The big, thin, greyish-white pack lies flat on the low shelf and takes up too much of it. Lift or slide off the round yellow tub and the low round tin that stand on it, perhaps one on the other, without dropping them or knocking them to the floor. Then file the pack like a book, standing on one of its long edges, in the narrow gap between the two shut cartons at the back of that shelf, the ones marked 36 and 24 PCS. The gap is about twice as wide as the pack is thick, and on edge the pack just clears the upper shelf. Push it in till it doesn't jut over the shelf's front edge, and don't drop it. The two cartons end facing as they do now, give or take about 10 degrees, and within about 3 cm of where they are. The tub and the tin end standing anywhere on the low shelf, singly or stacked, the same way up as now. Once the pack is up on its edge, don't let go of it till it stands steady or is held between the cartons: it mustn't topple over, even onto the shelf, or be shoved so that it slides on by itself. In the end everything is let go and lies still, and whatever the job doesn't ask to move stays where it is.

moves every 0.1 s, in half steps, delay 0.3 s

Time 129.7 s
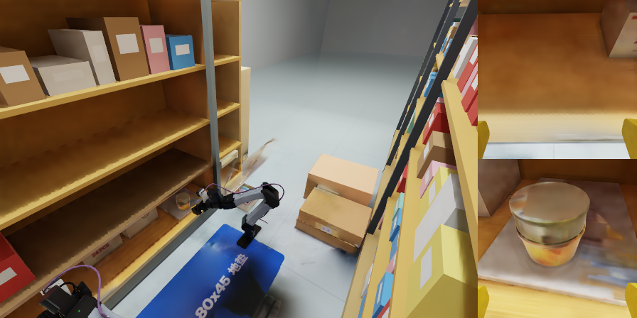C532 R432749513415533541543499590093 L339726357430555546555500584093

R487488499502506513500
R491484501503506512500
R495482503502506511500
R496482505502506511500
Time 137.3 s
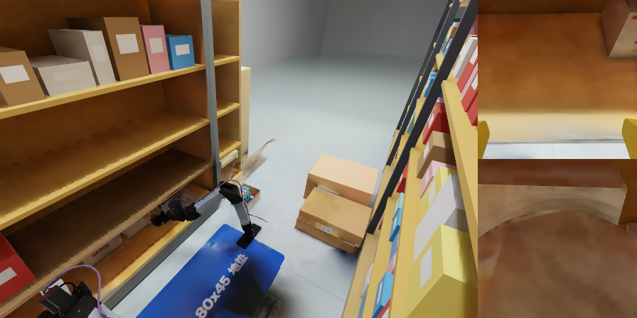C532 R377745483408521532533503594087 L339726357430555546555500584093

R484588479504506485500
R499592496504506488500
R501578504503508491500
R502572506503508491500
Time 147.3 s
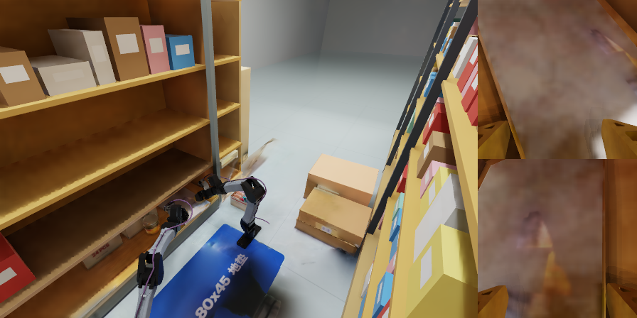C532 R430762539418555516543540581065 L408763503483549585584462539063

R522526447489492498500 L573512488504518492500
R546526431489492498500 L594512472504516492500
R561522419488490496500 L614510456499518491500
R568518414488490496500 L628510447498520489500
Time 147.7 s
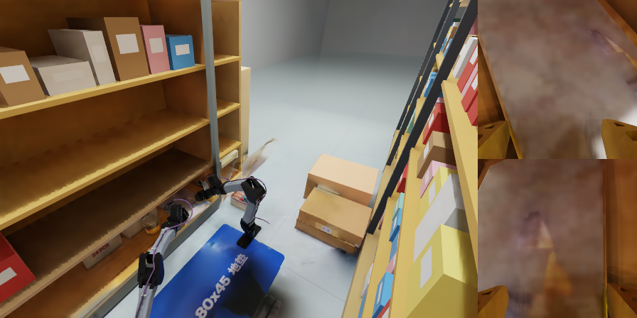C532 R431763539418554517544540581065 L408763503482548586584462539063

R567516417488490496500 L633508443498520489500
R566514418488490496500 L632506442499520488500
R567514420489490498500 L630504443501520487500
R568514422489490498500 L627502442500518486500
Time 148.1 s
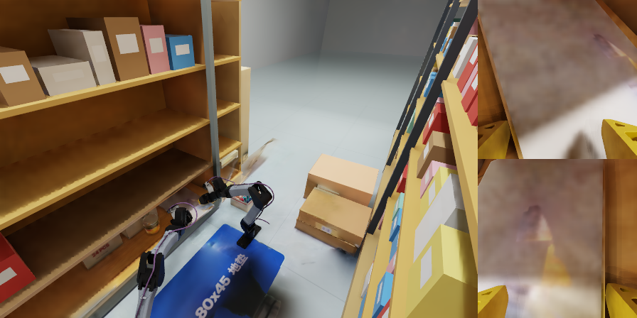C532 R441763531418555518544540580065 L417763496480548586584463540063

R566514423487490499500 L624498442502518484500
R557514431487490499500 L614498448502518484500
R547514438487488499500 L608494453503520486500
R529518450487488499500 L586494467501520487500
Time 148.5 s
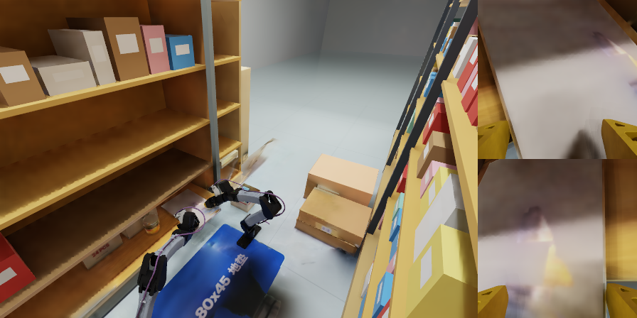C532 R452762523419555519545540580065 L428764488480548585584463540063

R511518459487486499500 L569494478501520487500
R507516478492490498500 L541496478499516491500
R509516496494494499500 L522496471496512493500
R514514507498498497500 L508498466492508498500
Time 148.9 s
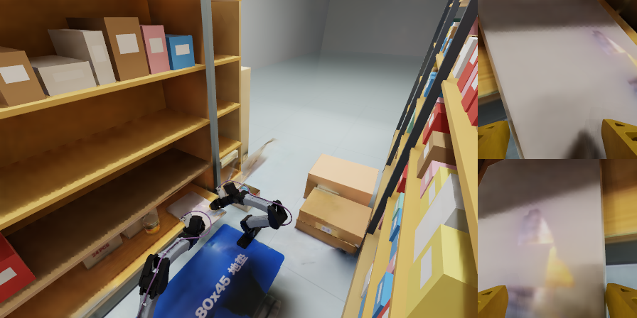C532 R458762519419555520546540579065 L435764484480548586584462540063

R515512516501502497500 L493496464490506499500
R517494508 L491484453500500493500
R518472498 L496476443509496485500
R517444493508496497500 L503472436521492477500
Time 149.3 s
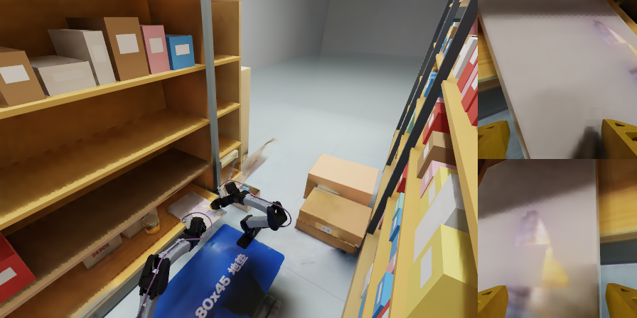C532 R460762521419555521547539579065 L437766481482550585584464540063

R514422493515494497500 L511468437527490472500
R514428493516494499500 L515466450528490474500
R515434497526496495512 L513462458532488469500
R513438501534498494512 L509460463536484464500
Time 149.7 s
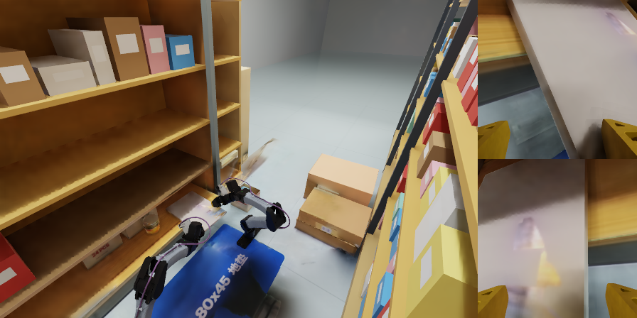C532 R461756523419555523548537580065 L436767473482550585581458542063

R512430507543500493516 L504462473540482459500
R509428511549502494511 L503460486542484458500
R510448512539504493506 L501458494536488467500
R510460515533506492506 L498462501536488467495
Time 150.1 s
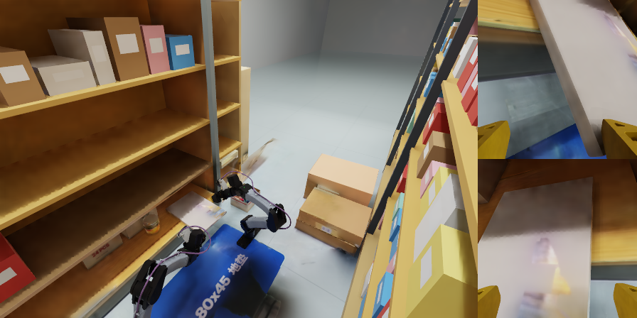C532 R462743522418550527544527586079 L438768466482543588572445542063

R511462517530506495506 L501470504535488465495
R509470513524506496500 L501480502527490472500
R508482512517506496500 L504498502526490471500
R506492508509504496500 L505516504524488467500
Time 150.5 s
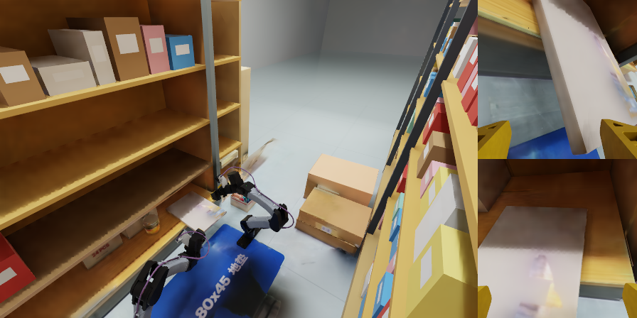C532 R462732523417543536543508590092 L439764466481530593556425536059

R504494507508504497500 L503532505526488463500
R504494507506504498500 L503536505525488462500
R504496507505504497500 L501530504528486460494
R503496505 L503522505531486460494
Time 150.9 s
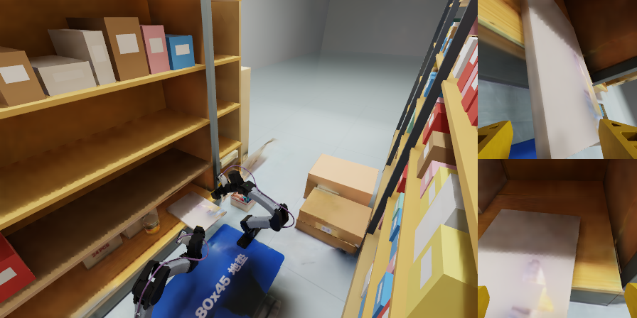C532 R463731524418542538543503590092 L440762468478520596541413527059

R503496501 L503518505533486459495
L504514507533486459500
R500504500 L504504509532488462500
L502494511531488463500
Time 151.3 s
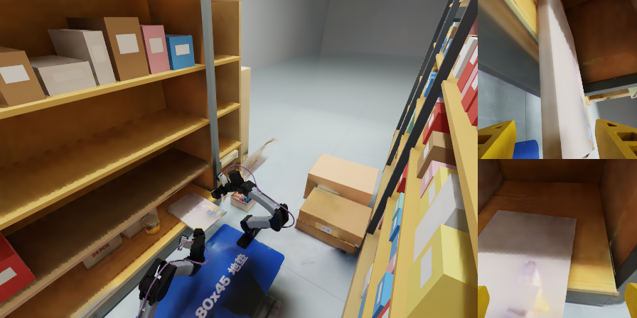C532 R463730524418541541545501589092 L441766469473512596522404518053

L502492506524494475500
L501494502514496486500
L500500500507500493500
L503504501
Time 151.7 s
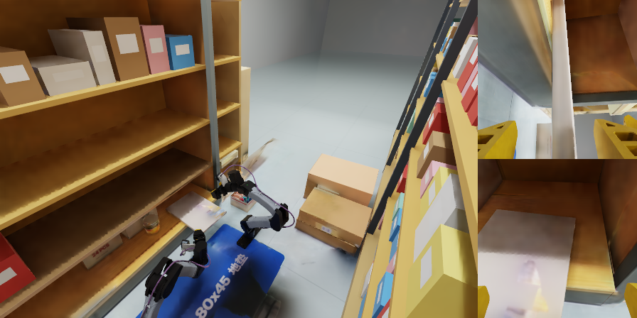C532 R463730524419542541545500589092 L441767470468504595504400506052

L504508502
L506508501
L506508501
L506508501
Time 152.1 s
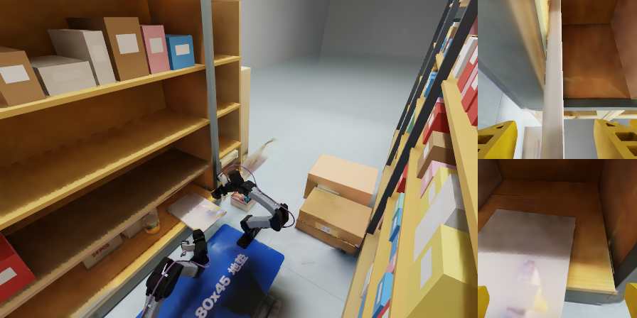C532 R463730524419542541545500589092 L441766470466502594501400502052

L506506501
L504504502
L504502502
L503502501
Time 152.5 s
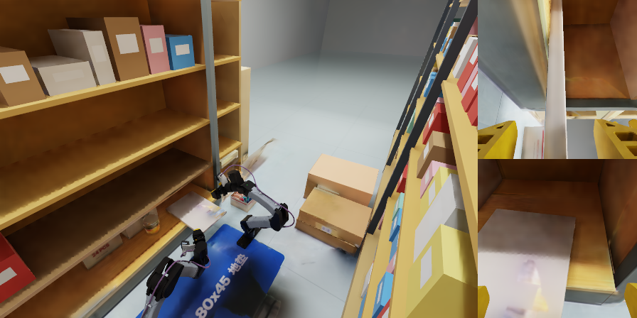C532 R463730524419542541545500589092 L441767470466501594501400502052

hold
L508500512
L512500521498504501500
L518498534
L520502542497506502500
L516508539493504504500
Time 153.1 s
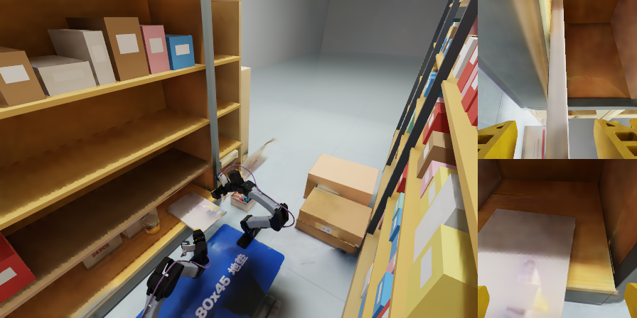C532 R463730524419542541545500589092 L441766472467501594500400501052

L512514536492504506500
L503518522490502507500
L499518513490500507500
L494518506490500507500
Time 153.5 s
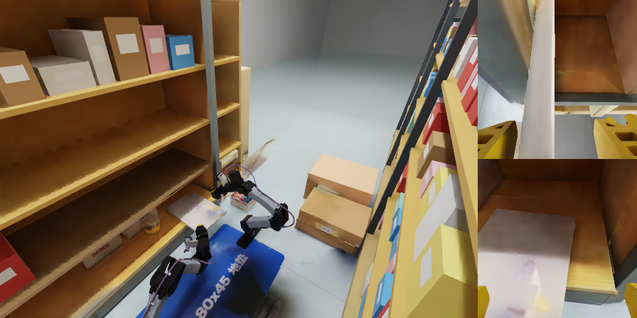C532 R463730524419542541545500589092 L445764478470498595499400498052

L493516504492500506500
L492514506492500506460
L493514504492500506460
L495512503493498504469
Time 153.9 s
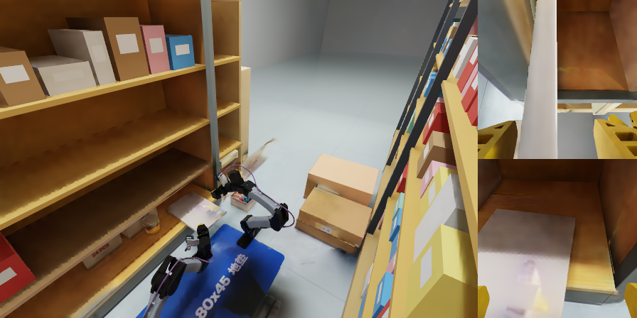C532 R463730524419542541545500589092 L446765479471499596499400499052

L497500502497498502485
L497498502498498501490
L497498502498498501490
L496498501498500501491
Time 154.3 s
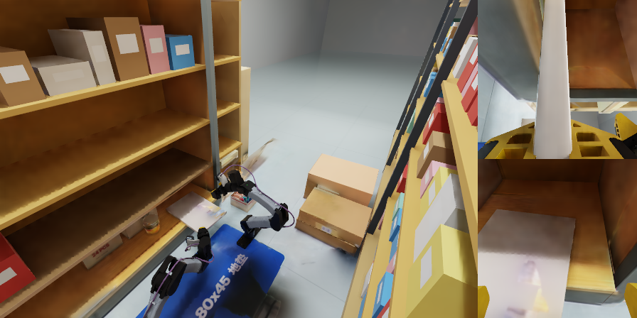C532 R463730524419542541545500589092 L446767479471501596501400502011

L501484494498500504491
L507468488
L513446480496498508491
L520422472493498512490
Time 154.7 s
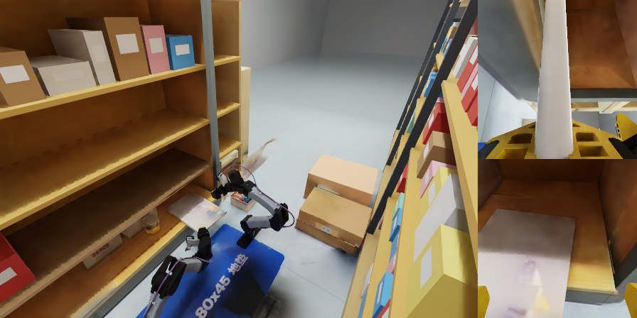C532 R463730524419542541545500589092 L447767479471502596501400502010

L522398468490494514490
L528378462490492514491
L532364462492490513491
L531350460493490512490
L525352465498490508490
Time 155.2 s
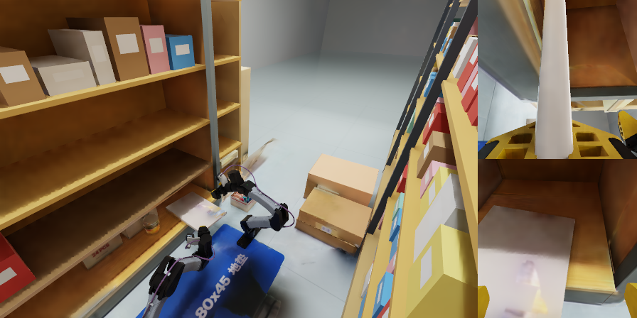C532 R463730524419542541545500589092 L448763478470506595506401509010

L514354467505490504490
L503372472512490497490
L491382475517490493490
L487388477522490490490
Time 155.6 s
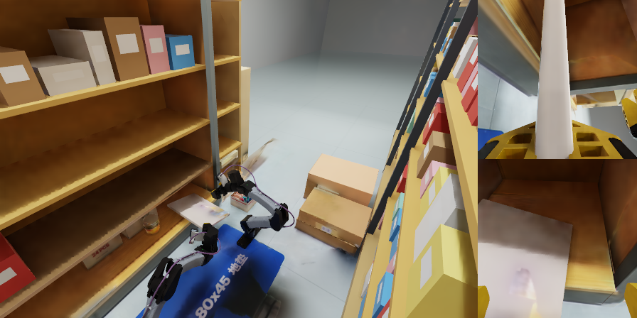C532 R463730524419542541545500589092 L454755475468515593516404521011

L488392479524490489490
L488392479524490489490
L488392479524490489490
L488394482524492489490
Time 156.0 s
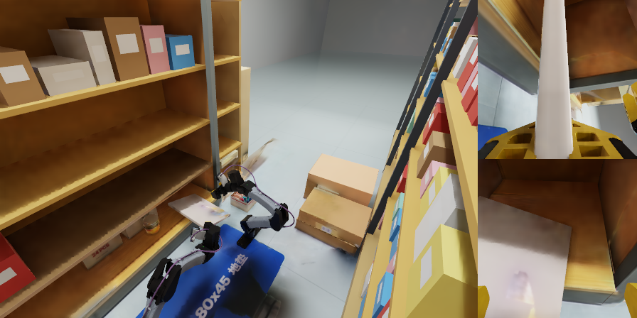C532 R463730524419542541545500589092 L455753474468518593519405525011

L488400486526492488490
L492418491523494487490
L496446498518498488490
L502474503512500492490
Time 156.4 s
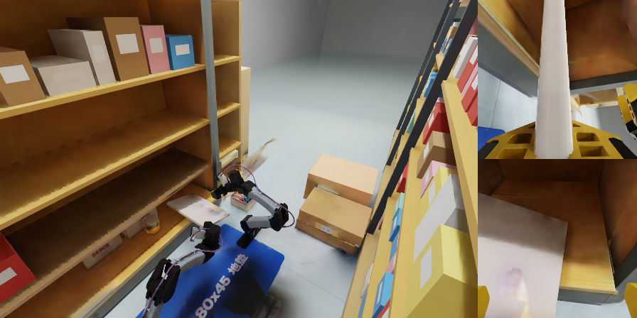C532 R463730524419542541545500589092 L454747472465515592519405523011

L506496506507504496490
L508506504
L508508504
L508512504
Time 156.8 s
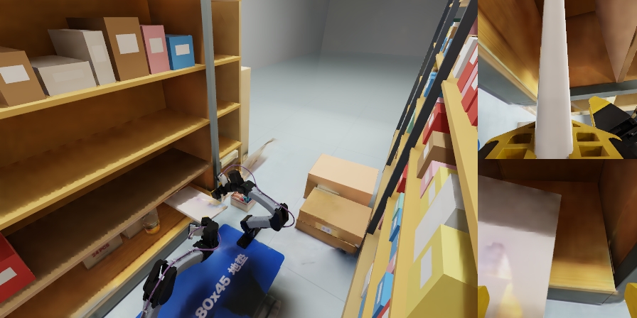C532 R463730524419542541545500589092 L453738471463510592514402516011

L508514504
L508516504
L507516503
L505516504
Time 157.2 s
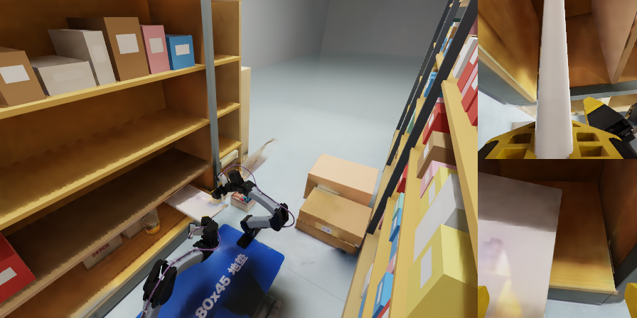C532 R463730524419542541545500589092 L453737472463508593513402514011

L505514504
L502514503
L501514502
L501514502
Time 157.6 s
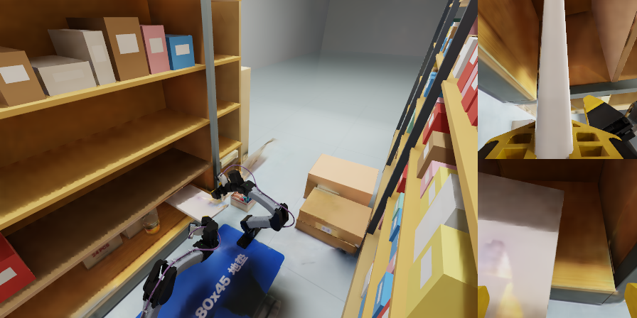C532 R463730524419542541545500589092 L453737472464508593513402514011

L498514501
L500514500
L491514487490502507490
L484514472483504514490
L469502449479506516490
L451472429481504515490
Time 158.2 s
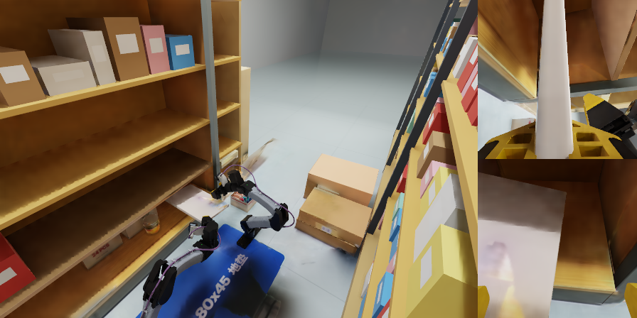C532 R463730524419542541545500589092 L454738472465508593514402514011

L443436425488502508490
L437414422496498505490
L435418420496498505490
L435442420491498508490
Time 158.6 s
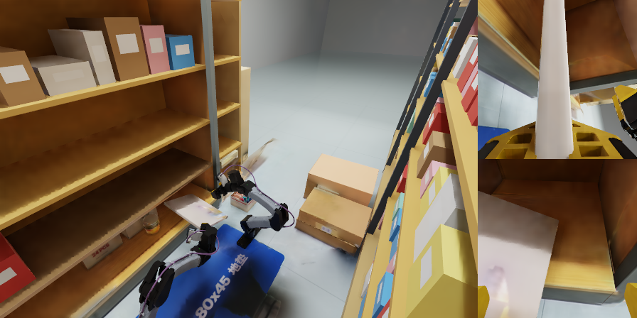C532 R463730524419542541545500589092 L450745464468519593524407527011

L434460422485496510490
L432470423482496512490
L429474422482496512490
L425470420484496513490
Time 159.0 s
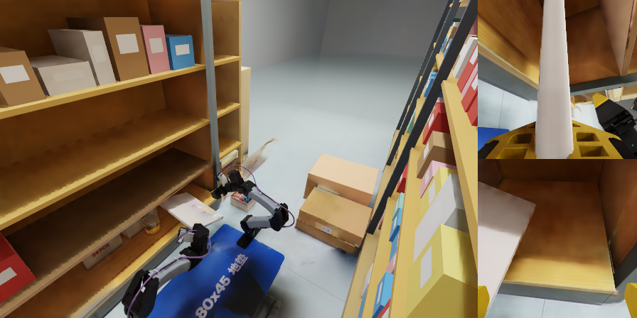C532 R463730524419542541545500589092 L444733453469518593525407527011

L424468418486496512490
L428468420486496512490
L427472419488496510490
L426478417488496510490
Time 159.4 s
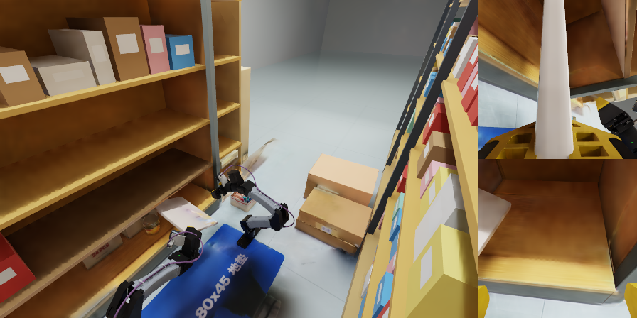C532 R463730524419542541545500589092 L436728442470523592529410532011

L427486419487496509490
L427490419488496508490
L429494418490496507490
L433498420490496507490
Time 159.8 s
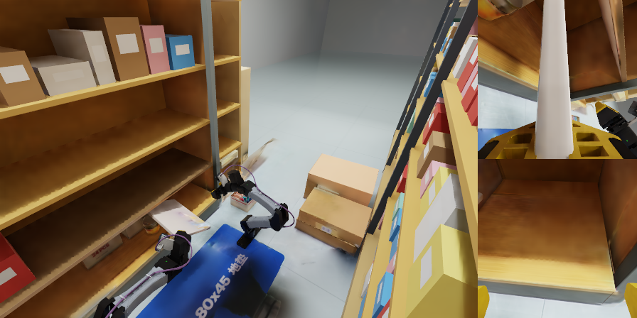C532 R463730524419542541545500589092 L428723431470525592532412534011

L433502420490498507490
L432506418492498506490
L434510422492498506490
L435514420492500506490
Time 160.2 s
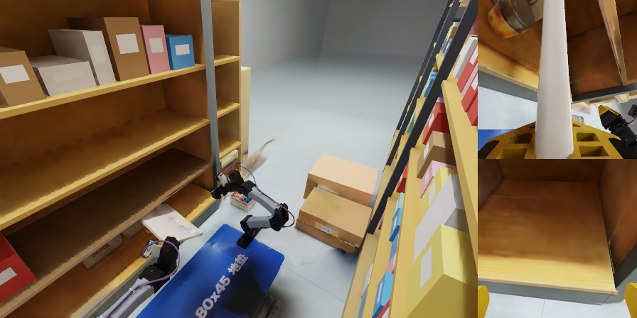C532 R463730524419542541545500589092 L420720421471526592532412535011

L438516421492502506490
L446518425492502506490
L448520424491504504490
L449520423491506504490
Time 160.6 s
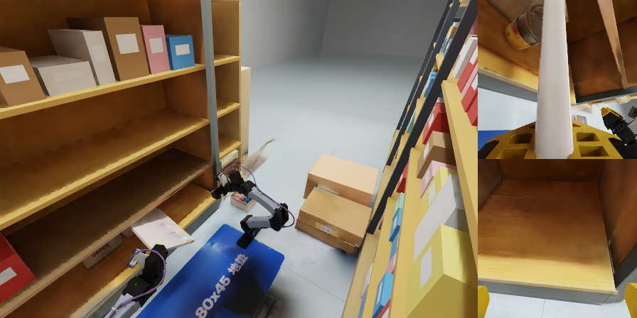C532 R463730524419542541545500589092 L411719409472527592533413536011

L453522428491506504490
L453522428487504506490
L452524431485502510490
L464524445484502508490
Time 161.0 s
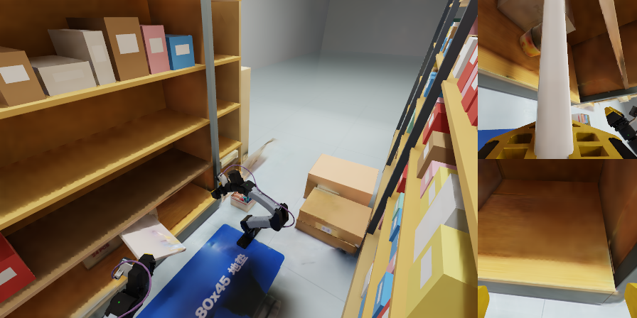C532 R463730524419542541545500589092 L401720396474528592534413536011

L467522454482498512490
L474518464479496516490
L470510465479492519490
L461498463481486522490
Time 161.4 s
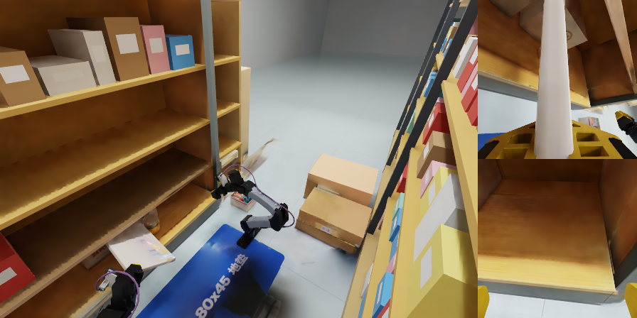C532 R463730524419542541545500589092 L393722386470532590536417542011

L461488463479484526490
L464482467476482533490
L468480473473482535490
L475486483467484536490
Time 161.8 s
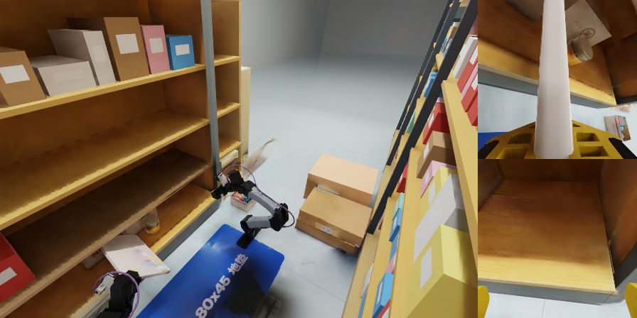C532 R463730524419542541545500589092 L390726382466541584543427553011

L478492493466484532490
L479492497469482530490
L481488500470480532490
L483482504472480533490
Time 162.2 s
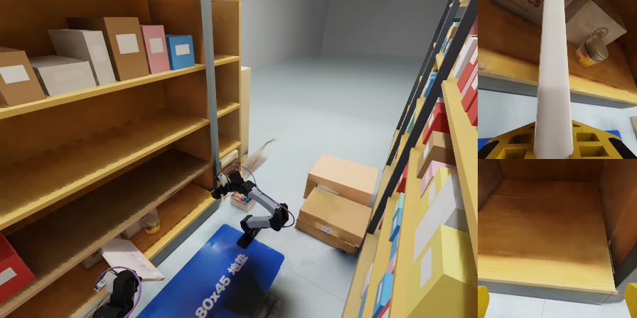C532 R463730524419542541545500589092 L390725381460547579551440562011

L487484509470480534490
L487488509467480536490
L489490509465482538490
L491494508460484538490
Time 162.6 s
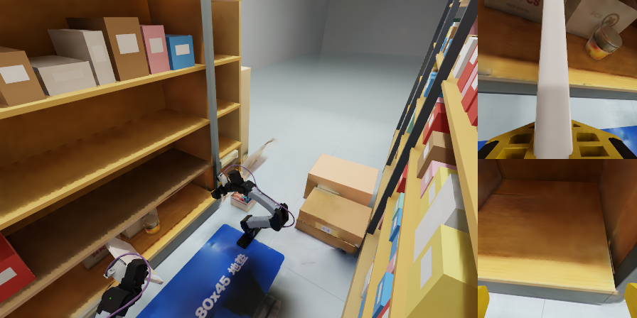C532 R463730524419542541545500589092 L393724387454554571559459569011

L493494507459484539490
L494494509457486543490
L495494511457486543490
L495494511455488544490
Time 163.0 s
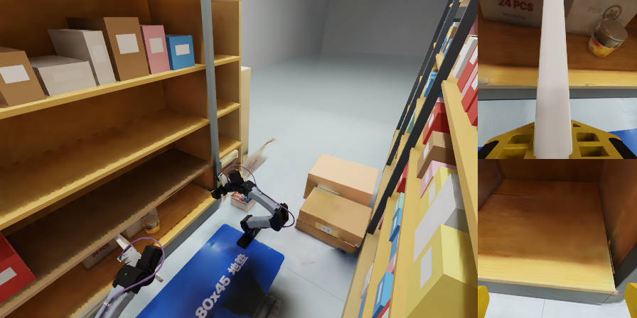C532 R463730524419542541545500589092 L397722395448557564562473574011

L485496491465488538490
L482498488470490534490
L483496485473490532490
L485492491472490530490
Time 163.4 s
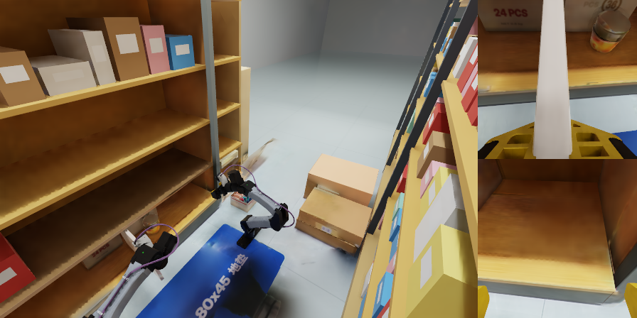C532 R463730524419542541545500589092 L403720405441559555564493577011

L481496486475490531490
L479498483482492524490
L480500480487494520490
L483500485489494517490
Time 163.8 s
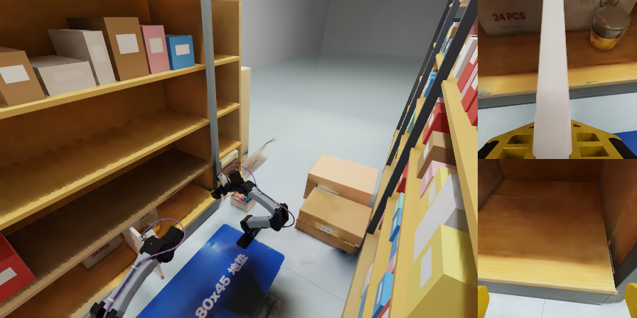C532 R463730524419542541545500589092 L405719408438560551564500577011

L485500488491496515490
L487498492494496513490
L488496496496496512490
L489496498499494513490
L489494498501494512490
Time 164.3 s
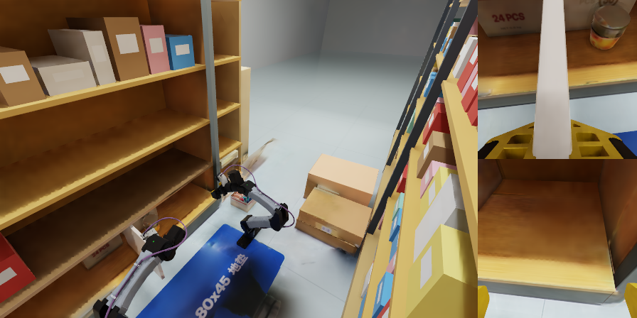C532 R463730524419542541545500589092 L406719408438560551564500577011

L485496496497494514490
L483496492496494515490
L481496489494494516490
L480498487493494519490
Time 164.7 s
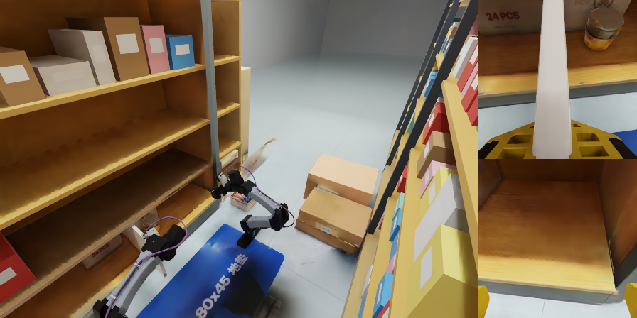C532 R463730524419542541545500589092 L407719410440560553564496577011

L478498485493494519490
L478498485492492520490
L478498485492492520490
L478496485493494519490
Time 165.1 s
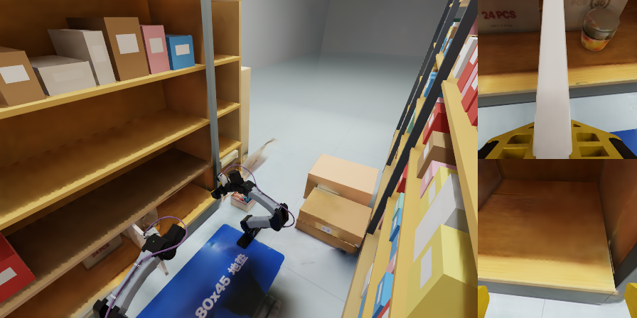C532 R463730524419542541545500589092 L407719410441560554564494576011

L476494482494494516490
L478492481494494513490
L481492486498494511490
L487492492500496507490
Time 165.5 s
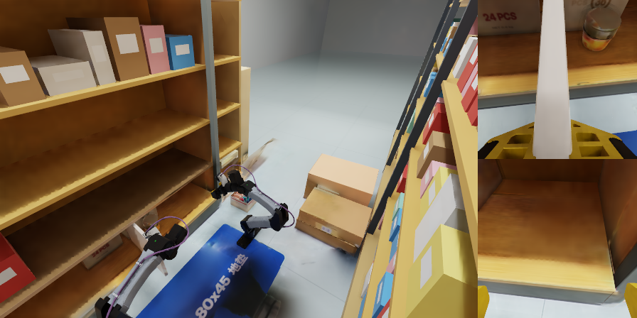C532 R463730524419542541545500589092 L407720411439559553564498577011

L491492497
L496494501
hold
hold
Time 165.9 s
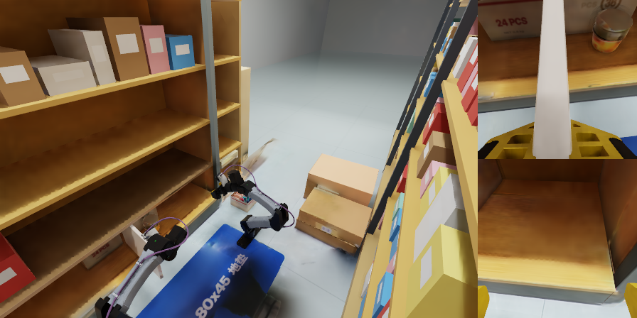C532 R463730524419542541545500589092 L405720408435557550563503578011

hold
L501500504506494498490
L501502512511488498490
L504506521509488496490
L507510529507492496490
